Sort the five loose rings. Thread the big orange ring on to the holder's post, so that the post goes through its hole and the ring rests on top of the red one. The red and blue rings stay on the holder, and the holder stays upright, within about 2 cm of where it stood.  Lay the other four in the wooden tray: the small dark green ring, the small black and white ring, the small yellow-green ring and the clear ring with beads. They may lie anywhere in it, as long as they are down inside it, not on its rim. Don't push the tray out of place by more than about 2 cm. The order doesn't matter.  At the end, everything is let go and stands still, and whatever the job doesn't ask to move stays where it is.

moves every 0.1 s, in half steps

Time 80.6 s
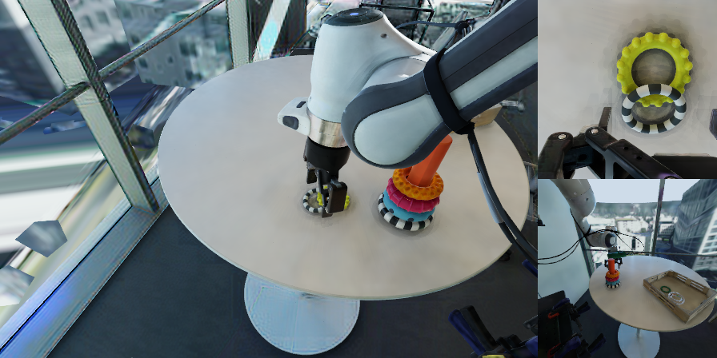C546 R526620349500600499524499403087e607484300

R498524511
R498518511
R498514511
R496510511
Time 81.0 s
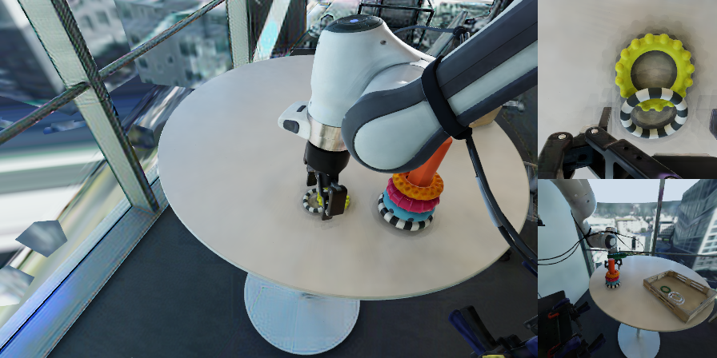C546 R527622349500600499524499403087e606485300

R496508511
R496508511
R498508511
R497506507502500500460
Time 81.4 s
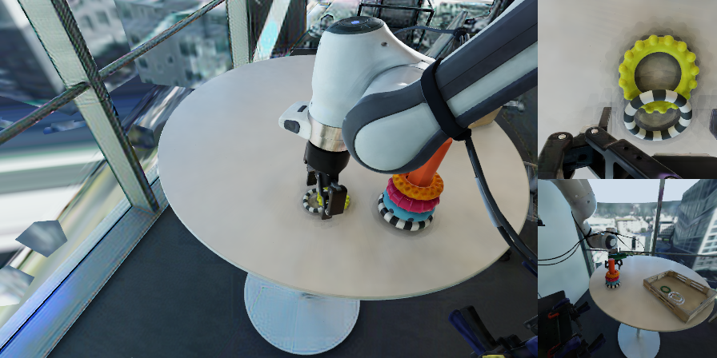C546 R527623350500600499524499403087e606485300

R497504505502500500460
R496502503500500500460
R496500501500500500460
R498498498500500500460
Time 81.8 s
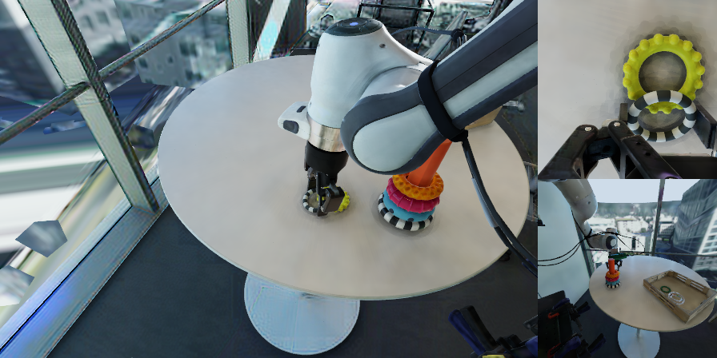C546 R526623350499600500524500403060e606486301

R500500498500500498460
R502500498500500498460
R502500500500500498460
hold
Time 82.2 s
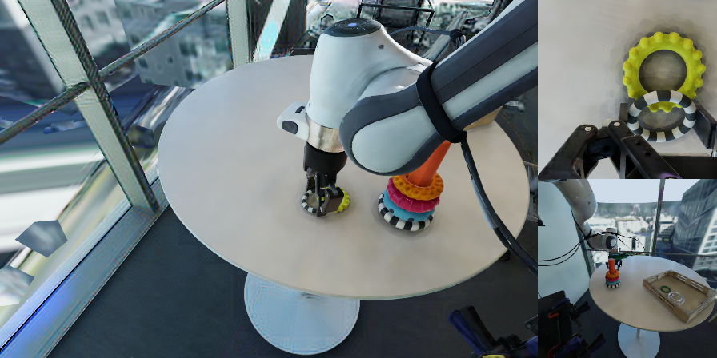C546 R526623350499600500525500403060e605486300

hold
hold
hold
hold
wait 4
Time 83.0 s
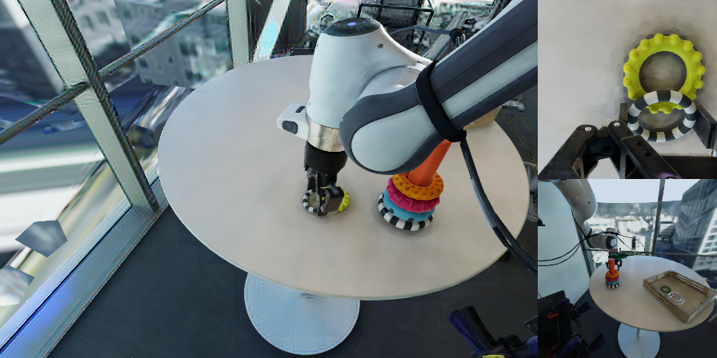C546 R526623350500600500525500403060e606486300

hold
R500466500500502502490
R502434500
R524400520503508504490
R547374538505514503490
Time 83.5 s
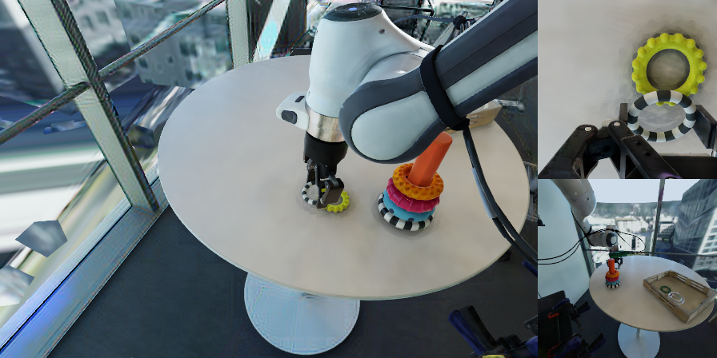C546 R526617354500600502524502403060e607483299

R566384551505516505490
R580408553503516506490
R583434546503512506490
R568460527501508504490
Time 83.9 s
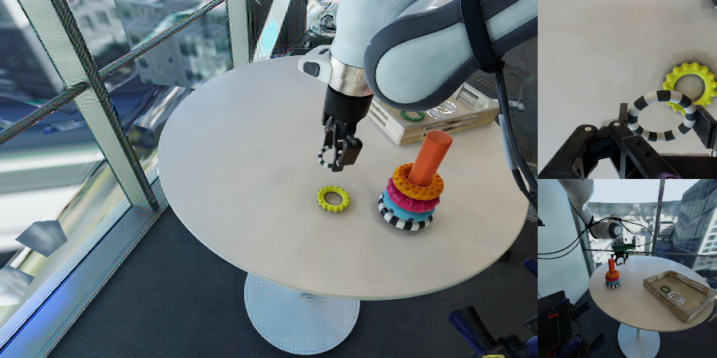C546 R534604365499600506516506401060e614476297

R564470527501508504490
R561472534501508506490
R567470545501508508490
R557472537501508508490
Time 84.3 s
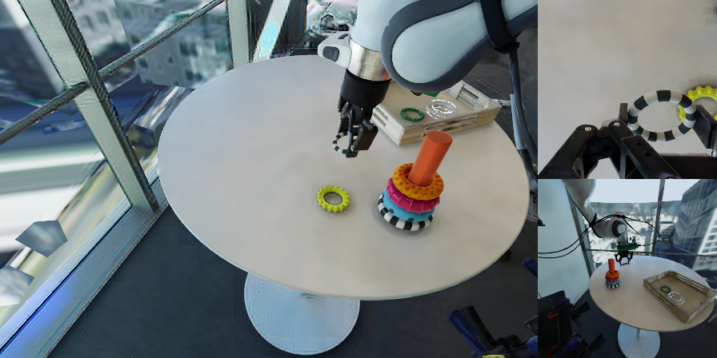C546 R541602371499600507512507401060e617475298

R558474543503508508490
R555476547505508507490
R556476555506508509490
R544478545506506509490
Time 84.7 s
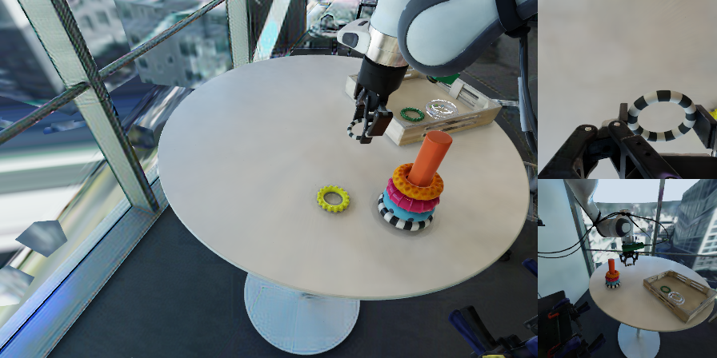C546 R551599381499600509507509401060e620474299

R545480551506508509490
R545480559506508509490
R549480569506510511490
R536484557506508511490
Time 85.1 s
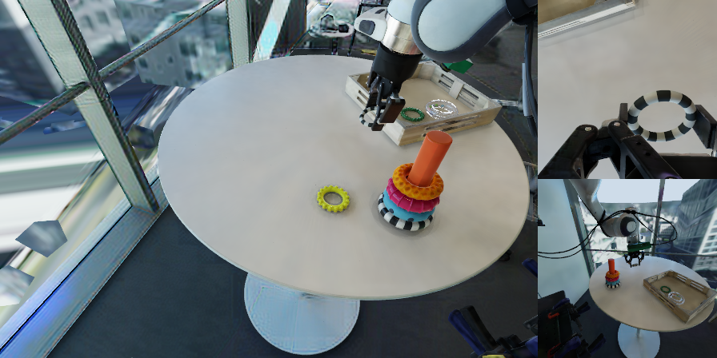C546 R559597390498599511503512401060e623474300

R537488563506508511490
R536494567506508511490
R540498576506508511490
R530502566506506511490
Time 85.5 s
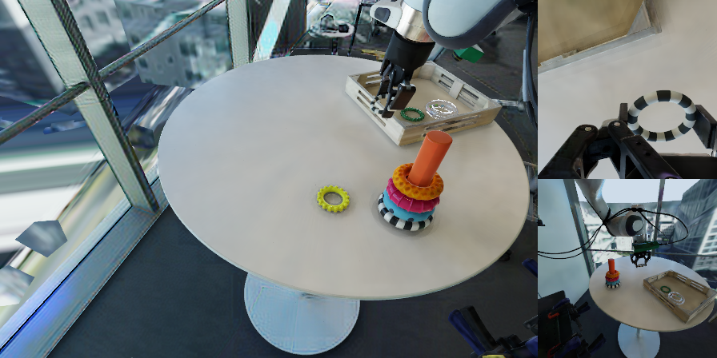C546 R566595399497599514498514401060e625475302

R531506572506506511490
R531506576506508511490
R535506585506508511490
R527506572506508511490
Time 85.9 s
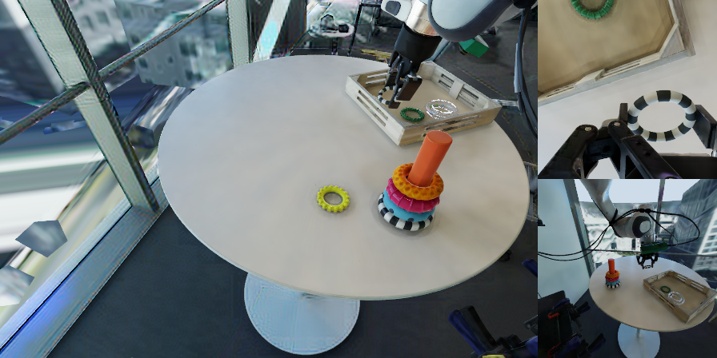C546 R572595407497599516495516401060e627477305

R529510576506508511490
R530512580508508511490
R534512588508508511490
R525512575508506511490
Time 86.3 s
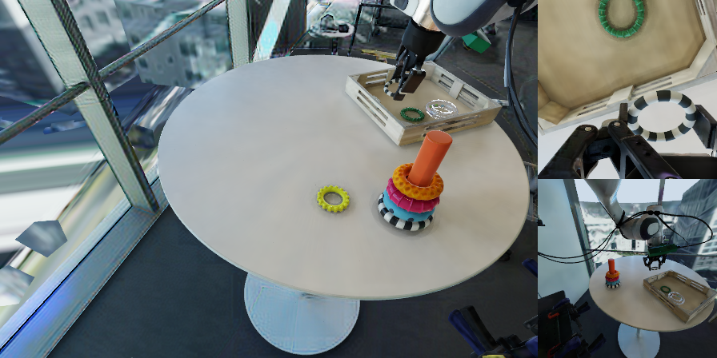C546 R579596419496598519489518402060e628482310

R526516579508508511490
R527520585508508511490
R530522592508508511490
R524520579506506511490
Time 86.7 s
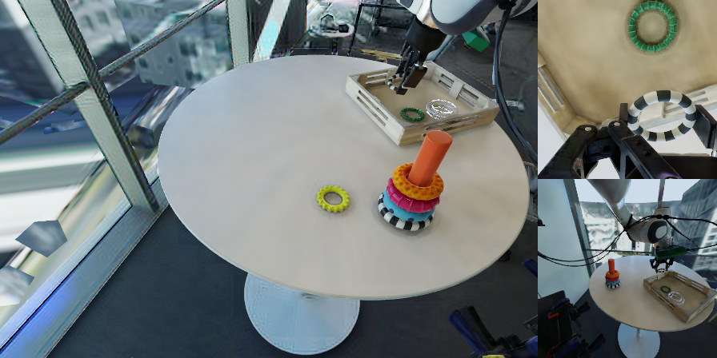C546 R584598429495598522485521403060e629487315

R526528581506508511490
R527536583508508511490
R530542588508510511490
R521536573508508509490
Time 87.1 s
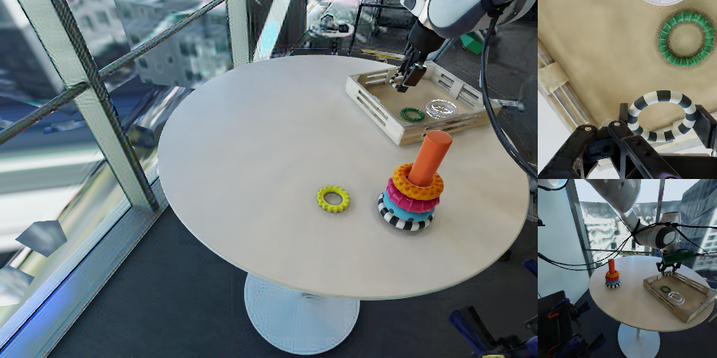C546 R589603438495597524481523405060e630495319

R515546564508506509490
R509550553508506509490
R504550548508506511490
R506546544508506511490
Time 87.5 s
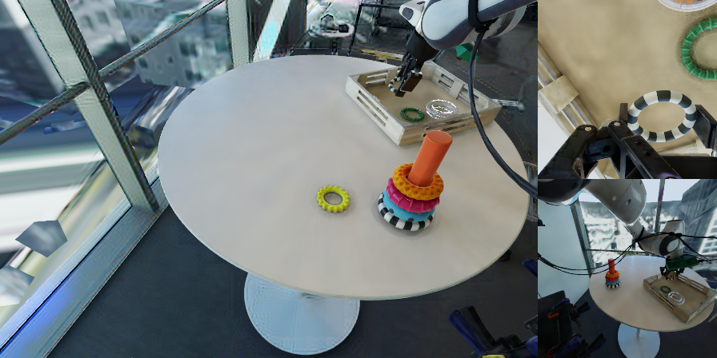C546 R591609443495597525478524405060e630502323

R504530536506506509490
R503524530506504509490
R500520524506504509490
R499520520505504507490
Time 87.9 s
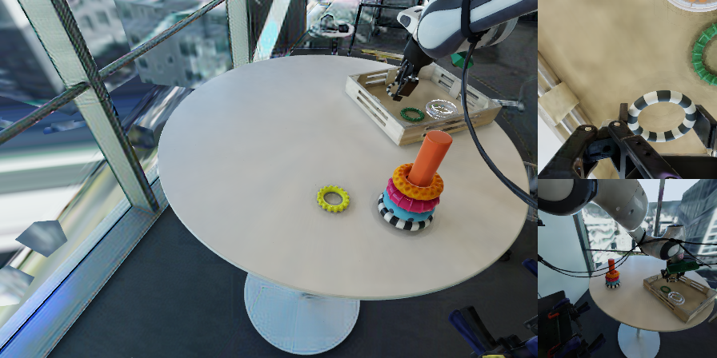C546 R591614446494596526477524406060e630507325

R499522516505504507490
R499520516505504507490
R501518516505504507490
R501518516505504507490
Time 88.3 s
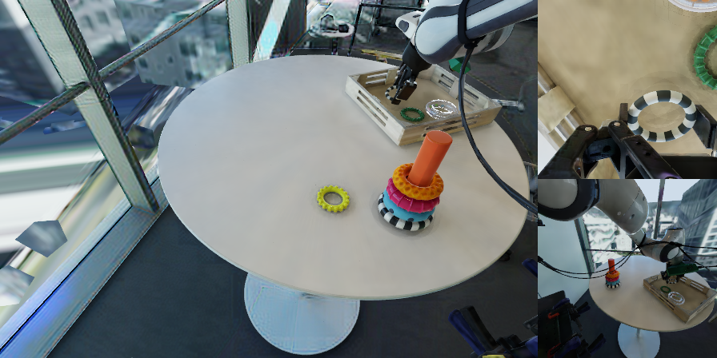C546 R591617446494596526477524406060e630509325

R501516516505504507490
R500512514505504507490
R500506514505502507490
R500502514505502507518
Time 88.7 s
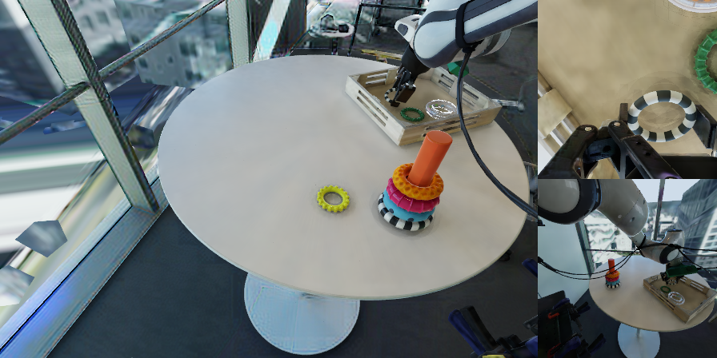C546 R591619446494596526477524406060e630511326

R500500514505502507518
R500500514505502507518
R502502512505502505512
R503502508
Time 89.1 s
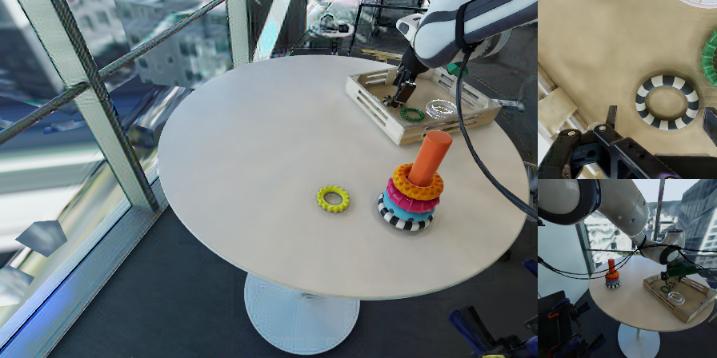C546 R591619448492596528475525407078e630511326

R503502504
hold
hold
hold
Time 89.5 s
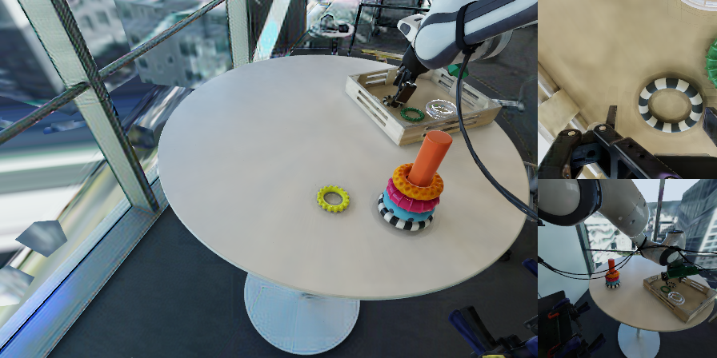C546 R591619448492595529475526407078e630511326

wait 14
R502468487
R506438475498500500500
R496406442494500499500
R490386406489502498500
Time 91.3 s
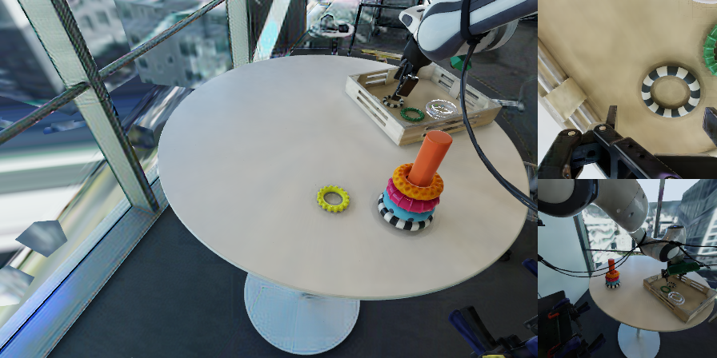C546 R590612447491595530475527407078e630506324

R482400383487502496460
R480420372485504495460
R479442368485504495460
R489466390487506494469
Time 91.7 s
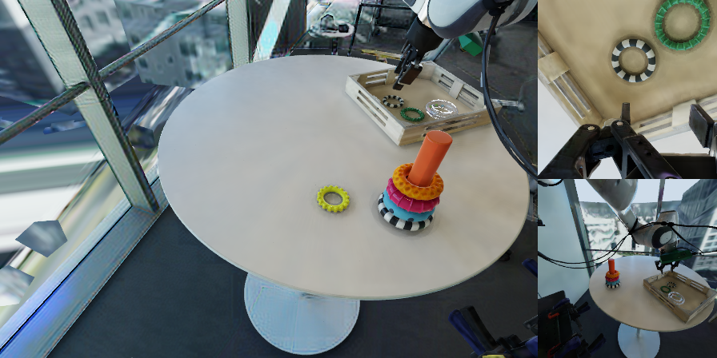C546 R584599435491596526477524406052e630491317

R488476397487506496478
R486480399487506496488
R480478396487506496500
R482480410489506496500
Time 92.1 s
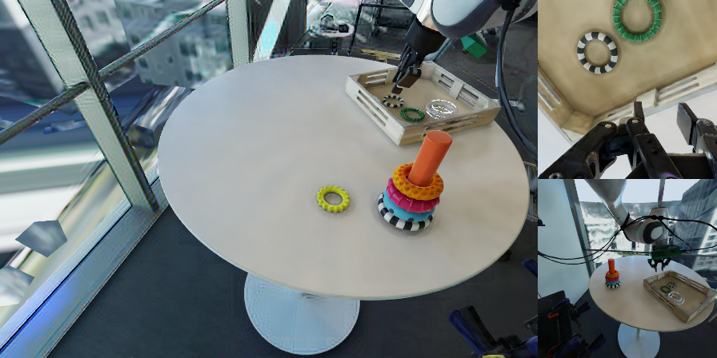C546 R579597423492597522477520405035e628483311

R478480408489506496500
R475482405489506496500
R470482400489506494500
R479484412491506495500
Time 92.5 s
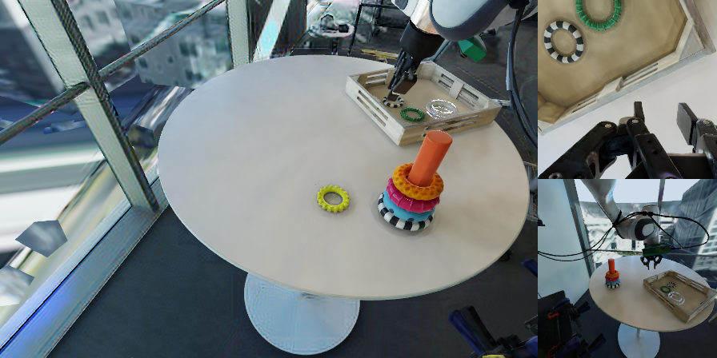C546 R573596412492598519477517404035e626478306

R477486413491506493500
R474488411491506493500
R469492406491506493500
R478492421493506495500
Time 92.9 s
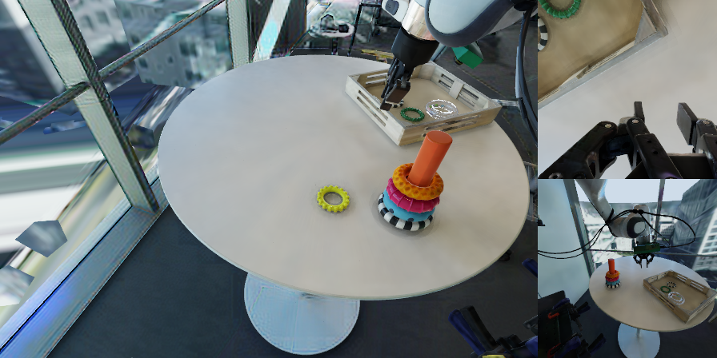C546 R566595401493599516477514404035e624475302

R476492419493506493500
R475494417493506493500
R470496412493506493500
R479494425493504493500
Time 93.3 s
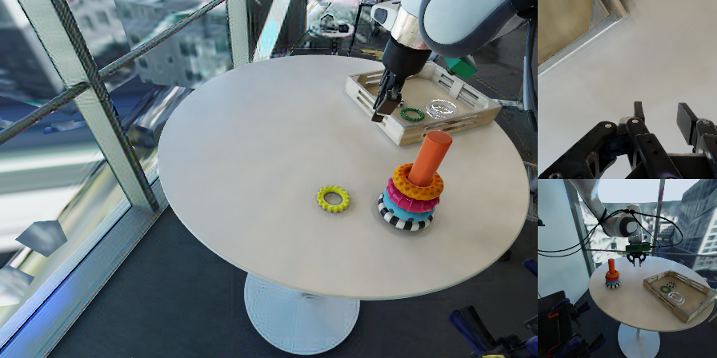C546 R560596392494599513476511404035e623473298

R477496425493504493500
R476498423493504493500
R469500416493506493500
R477498429495506493500
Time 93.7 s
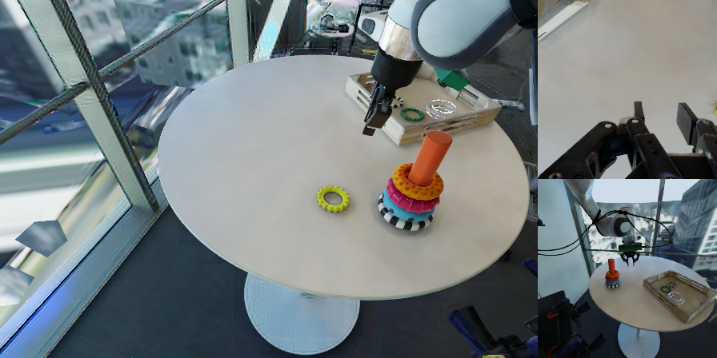C546 R554597381494599510476508403035e621471295

R475500427495506493500
R473502426494506491500
R470504420492504491500
R476502433495504493500
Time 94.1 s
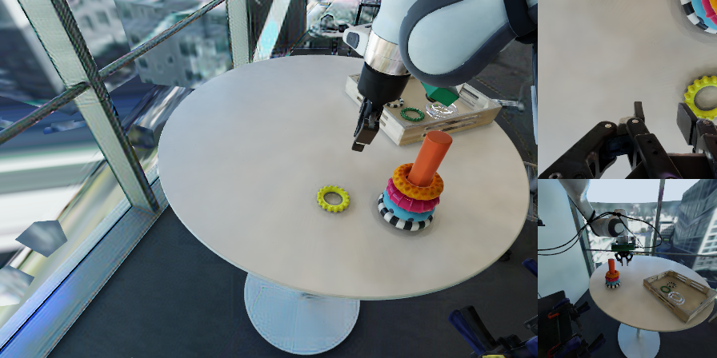C546 R545599369495600506476505403035e618471293

R474504433495504493500
R474506433495506493500
R469508428495506493500
R475508437497504492500
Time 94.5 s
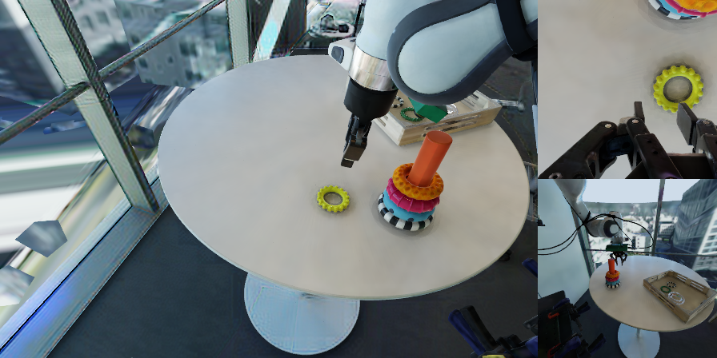C546 R539601360496600504476503403035e615471291

R478510445497504492500
R484510454497504492500
R487510462497504492500
R489510470497504492500
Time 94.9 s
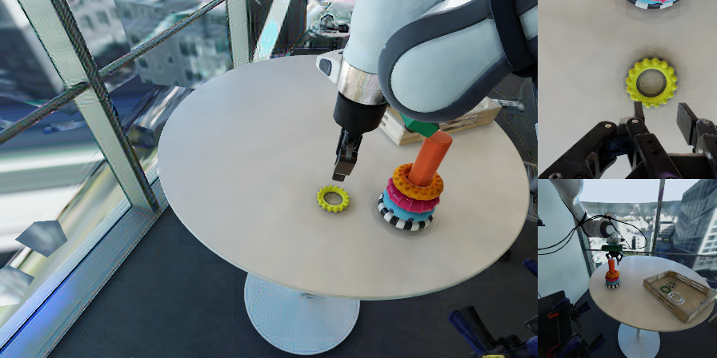C546 R534602352497600502476501403035e613471289

R492512475497506492500
R495510483499506494500
R498512486499504494500
R496512489499504494500
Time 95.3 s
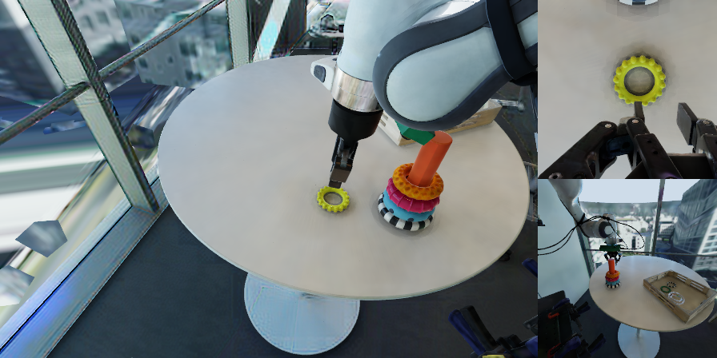C546 R533603349497600501476500403035e612471289

R496512489499504494500
R494514489499504494500
R494514489499504494500
R497510492499504494500
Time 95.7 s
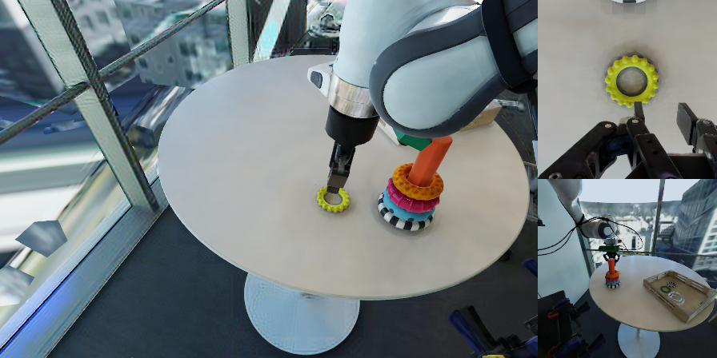C546 R532605347498600500476500403035e611472289

R498508498499504494500
R500504502499504496500
R501504504501504496500
R501504504501504496500
R501504504501504496500
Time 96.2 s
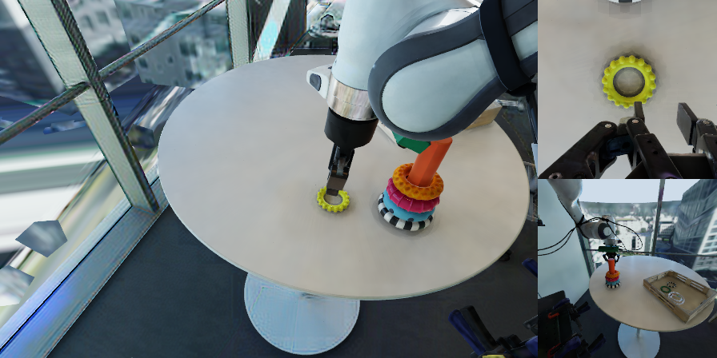C546 R532605346498600500475499403035e611472289

R501502504
R499502504
R499500504
hold
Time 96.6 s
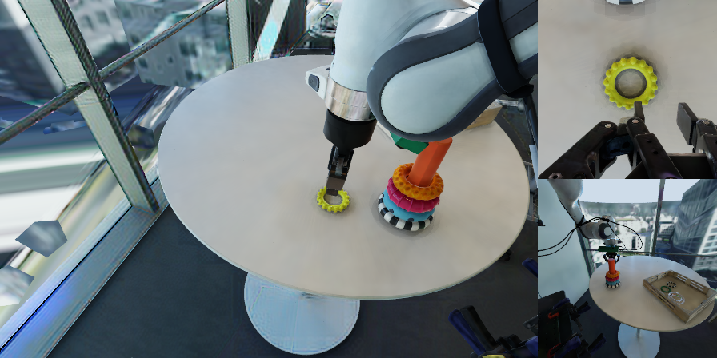C546 R532606347500600500474500403035e611472289

hold
hold
hold
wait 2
R506526497
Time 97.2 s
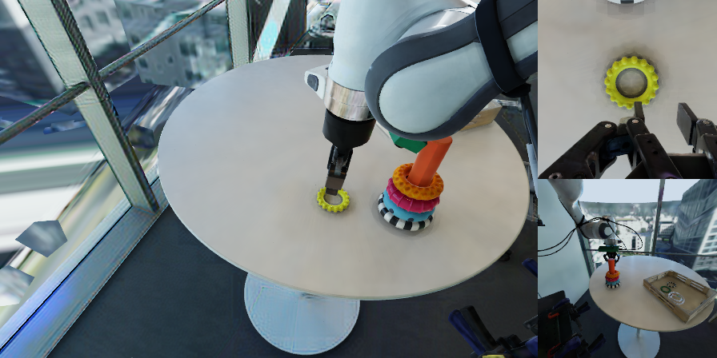C546 R532606347500600500474500403035e610473290

R510548496
R511562496
R508556499
R505550503
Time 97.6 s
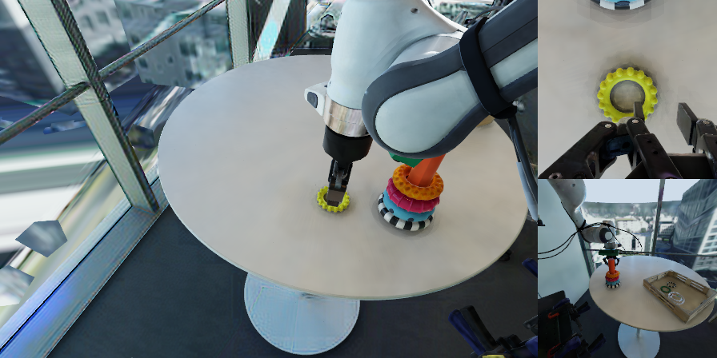C546 R533612346502600499474499403035e609475291

R501540508
R499534508
R497526509
R497524509
